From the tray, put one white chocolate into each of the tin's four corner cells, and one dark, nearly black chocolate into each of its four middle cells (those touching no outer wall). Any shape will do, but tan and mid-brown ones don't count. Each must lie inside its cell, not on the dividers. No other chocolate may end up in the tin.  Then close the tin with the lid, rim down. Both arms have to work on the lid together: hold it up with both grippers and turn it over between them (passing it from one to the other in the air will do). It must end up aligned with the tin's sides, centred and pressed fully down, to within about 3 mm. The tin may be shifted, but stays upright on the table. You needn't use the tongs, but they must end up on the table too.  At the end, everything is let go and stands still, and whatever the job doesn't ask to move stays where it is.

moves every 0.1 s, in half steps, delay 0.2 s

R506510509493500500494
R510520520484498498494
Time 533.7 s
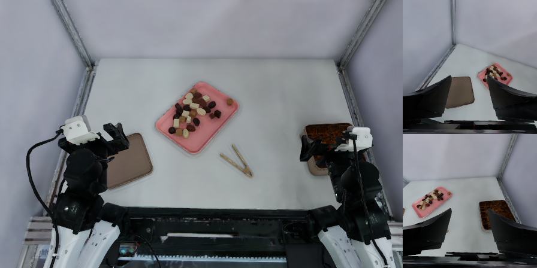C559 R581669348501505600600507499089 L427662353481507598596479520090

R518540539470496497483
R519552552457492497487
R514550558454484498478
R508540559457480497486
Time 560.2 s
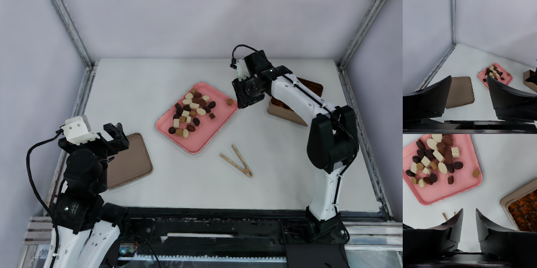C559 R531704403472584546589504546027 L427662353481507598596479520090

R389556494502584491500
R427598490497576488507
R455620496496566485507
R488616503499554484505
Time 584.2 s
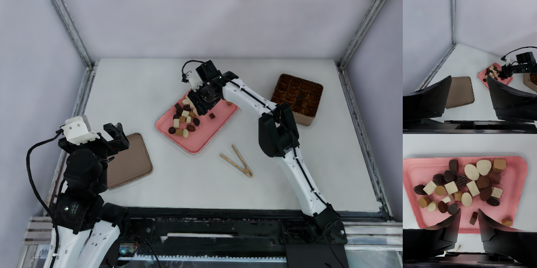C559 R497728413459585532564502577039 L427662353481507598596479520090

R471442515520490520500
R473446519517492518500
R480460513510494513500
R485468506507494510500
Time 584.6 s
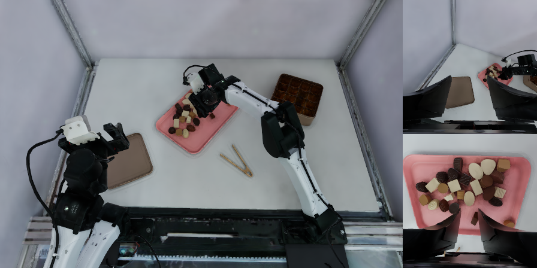C559 R496727412454582534561502579039 L427662353481507598596479520090

R488470503507496508500
R489472504507496508500
R492476504505498506500
R495484504
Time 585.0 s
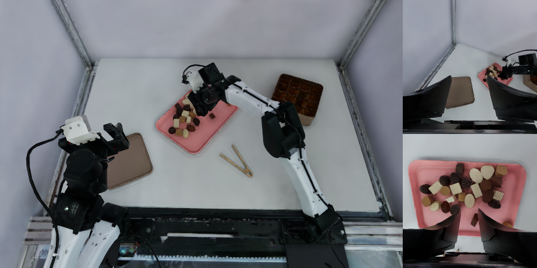C559 R494725413451580535559501580039 L427662353481507598596479520090

hold
R501508498
R502510497
R502510497
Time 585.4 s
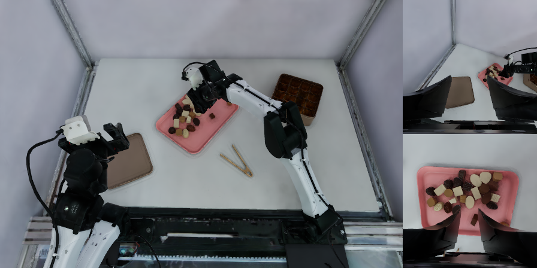C559 R493721414448577537559501581039 L427662353481507598596479520090

R502510497
R503508500
R503506500
R501506498
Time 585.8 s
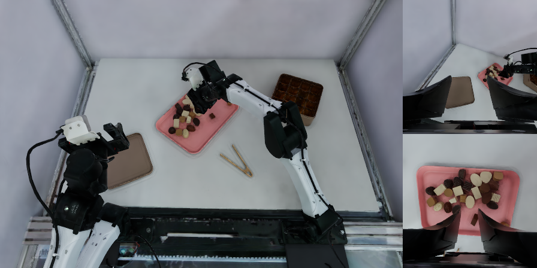C559 R493722414448577536559501581039 L427662353481507598596479520090

R501506498
R501506498
R503504500
R500504500
R500504500
R500504500
R502504501
R502504501
R502510501
R500516500
R502524501
R502534501
R502548501
R500558503
R499556504
R498554506
R498544506
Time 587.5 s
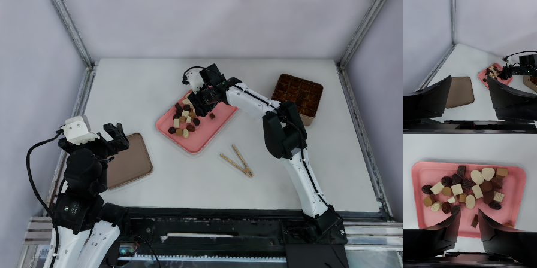C559 R494726413449578536559501581039 L427662353481507598596479520090

R498536506
R499530504
R499526504
R494528505
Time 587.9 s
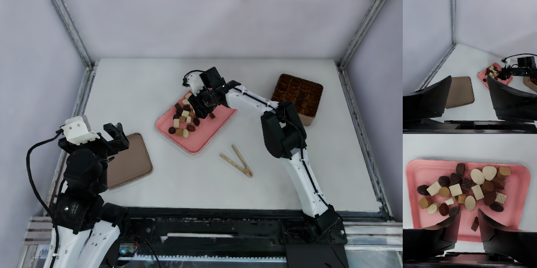C559 R494728413448577536559501581039 L427662353481507598596479520090

R490528507497498500500
R484524511
R480510517498498503500
R478496516498496506500
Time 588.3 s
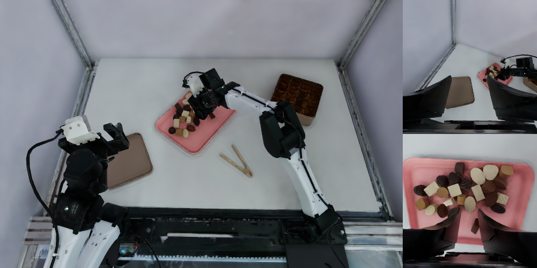C559 R493732413449578536559501581039 L427662353481507598596479520090

R480494510496496505500
R487500500495496504500
R492506494493498502500
R499510492493498500500
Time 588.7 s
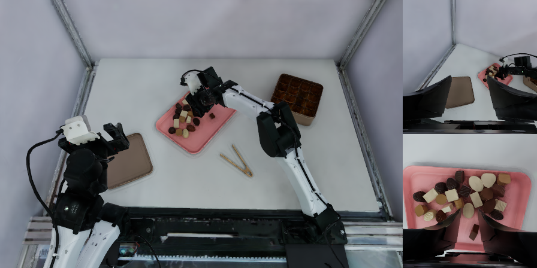C559 R490731417447576537558501581039 L427662353481507598596479520090

R498510493493498500500
R498508493494498501500
R496508495
R496506495
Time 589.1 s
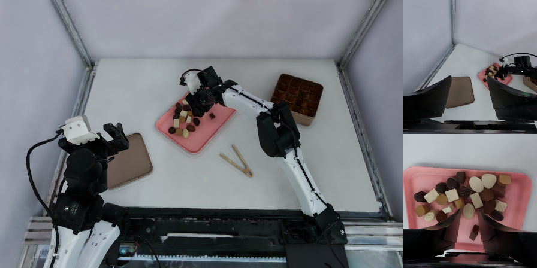C559 R490731417446577536558502582039 L427662353481507598596479520090

R498504496
R500504497
hold
hold
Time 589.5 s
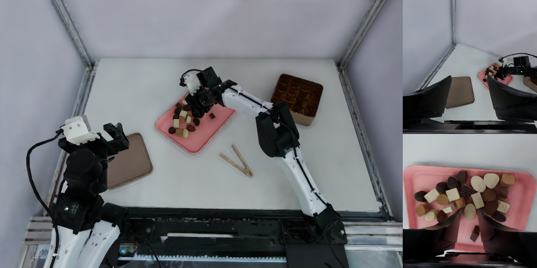C559 R490732416446577534557504582039 L427662353481507598596479520090

R499496502
hold
R499496502
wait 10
R500498503500500500470
R499498502500500500470
R502498501500500500478
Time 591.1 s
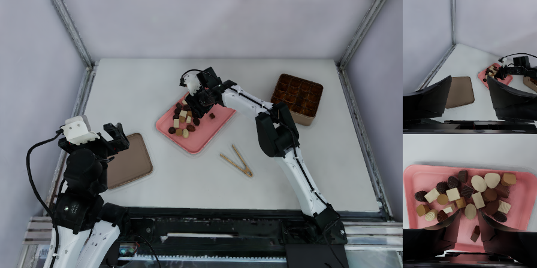C559 R490732416446577533557504582035 L427662353481507598596479520090

R502506497498500499482
R504508495497500498482
R504508495497500498482
R504508495
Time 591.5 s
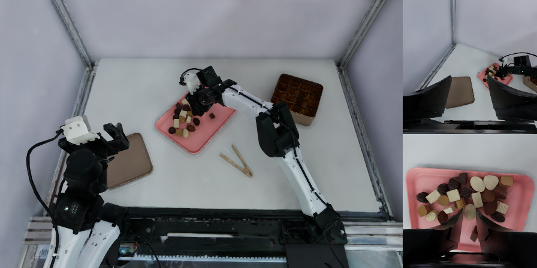C559 R489731416445576534557504582028 L427662353481507598596479520090

R501506498
R500478500
R500452500
R499418502
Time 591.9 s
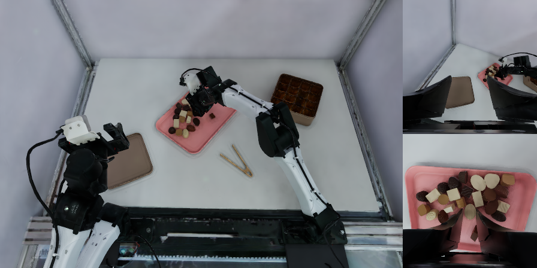C559 R490731416446577533557505582028 L427662353481507598596479520090

R500394500
R532382507504506498490
R563384510504512495490
R615418517500520493490
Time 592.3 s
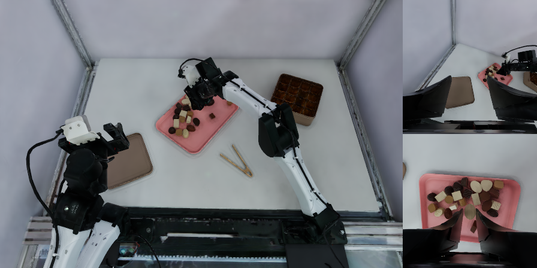C559 R488719417445576535557504582028 L427662353481507598596479520090

R652414537504526495490
R673412553510530500490
R678422560514532501490
R669446555514530501490
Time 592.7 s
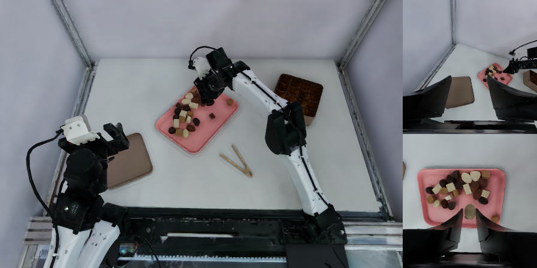C559 R502713420450579536564505577028 L427662353481507598596479520090

R657460554516528502490
R651464556519526502490
R651458559519524502490
R653450560520524503490
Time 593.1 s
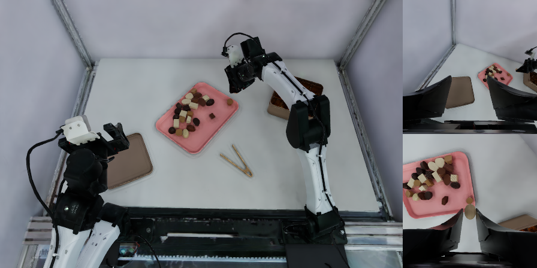C559 R530710428458579545577505563028 L427662353481507598596479520090

R654446561522524504490
R651446559520524503490
R648448559520522503490
R637458558520520503490
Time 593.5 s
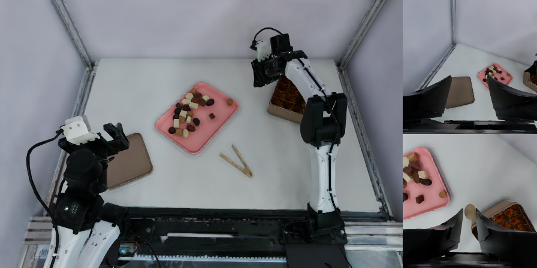C559 R556711436467578552587504549028 L427662353481507598596479520090

R626484553516518502490
R597520538506512502490
R571534532504508501490
R535520524
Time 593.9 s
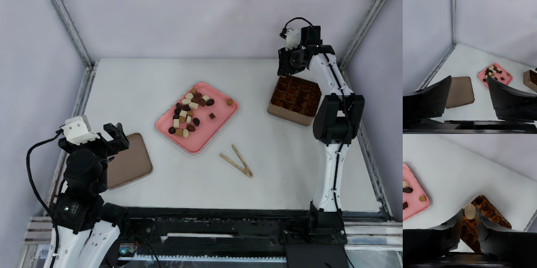C559 R579705443474573563593502536028 L427662353481507598596479520090

R511498516507498500490
R498482516510496500490
R496480515511494498490
R496480515510494500490
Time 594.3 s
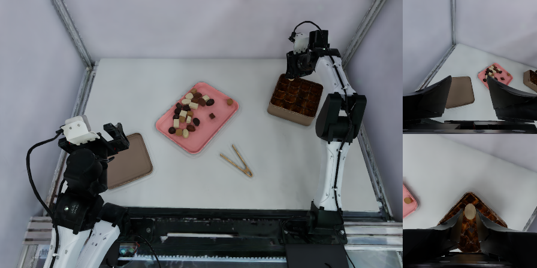C559 R587711445477575562595503532028 L427662353481507598596479520090

R496482515510494500490
R498484513508496499490
R497488510508498499490
R498492506
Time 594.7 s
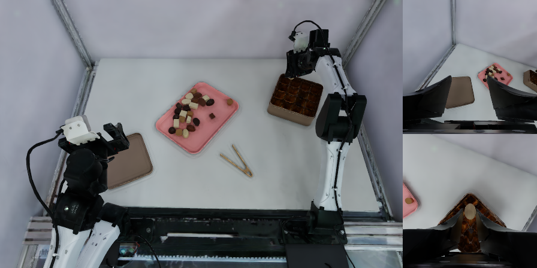C559 R586710446476574563594502533028 L427662353481507598596479520090

hold
hold
R500502493
R500504493
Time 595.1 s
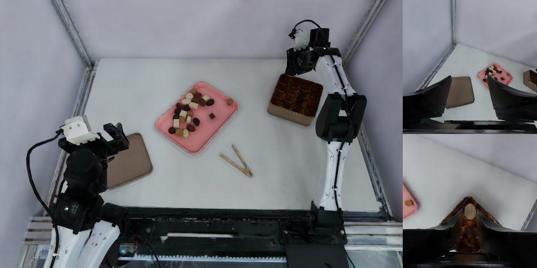C559 R586708448476571566594501534028 L427662353481507598596479520090

R500500493
R500494497
R500490497
R500490497
